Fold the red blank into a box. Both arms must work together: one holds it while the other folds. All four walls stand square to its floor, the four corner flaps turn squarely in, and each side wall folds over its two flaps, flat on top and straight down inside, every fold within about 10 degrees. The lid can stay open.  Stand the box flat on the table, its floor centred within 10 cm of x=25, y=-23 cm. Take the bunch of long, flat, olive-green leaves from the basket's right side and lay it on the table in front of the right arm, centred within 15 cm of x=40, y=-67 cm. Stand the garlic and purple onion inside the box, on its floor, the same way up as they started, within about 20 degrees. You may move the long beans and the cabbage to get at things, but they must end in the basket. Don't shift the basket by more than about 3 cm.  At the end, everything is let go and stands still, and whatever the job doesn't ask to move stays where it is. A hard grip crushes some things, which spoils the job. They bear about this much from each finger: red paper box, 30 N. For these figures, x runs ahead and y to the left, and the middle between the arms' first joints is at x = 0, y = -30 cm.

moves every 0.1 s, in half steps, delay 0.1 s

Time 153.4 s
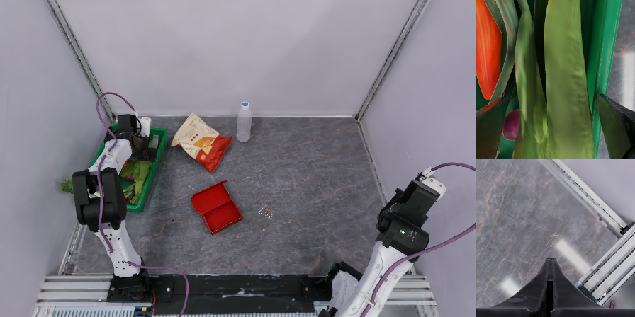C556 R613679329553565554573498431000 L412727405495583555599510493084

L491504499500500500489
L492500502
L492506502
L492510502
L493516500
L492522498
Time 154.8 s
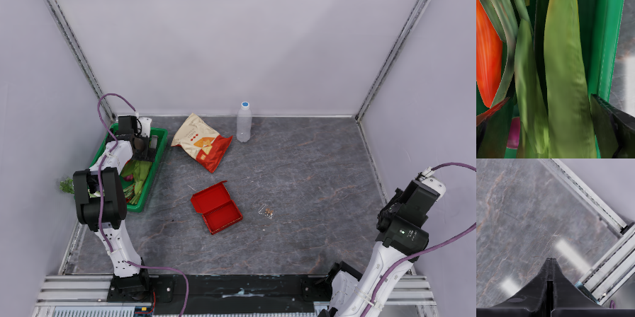C556 R613679329553565554573498431000 L411729406495582557599512493071

L496512486494498499500
L498510487494498499500
L498510487494498499500
L497510489494498499500
L499510490494498499500
L500508488494498499500
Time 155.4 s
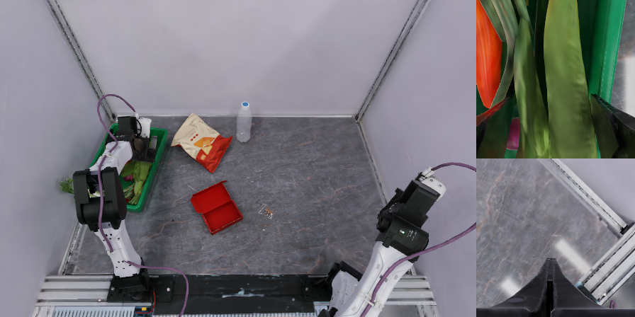C556 R613679329553565554573498431000 L411729406495582557599511493071

L500508488493498500500
L501508491
L500506493
L500506493
L500506493
L500506493
L500504493
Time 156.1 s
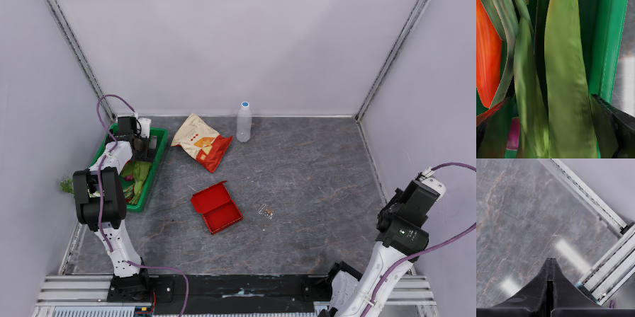C556 R613679329553565554573498431000 L411729406495582557599511493071

L500504493
L500504493
L500504493
L500504493
L500504493
L500504493496500500460
L500504493496500500460
L497504494496500502460
L499504495496500502460
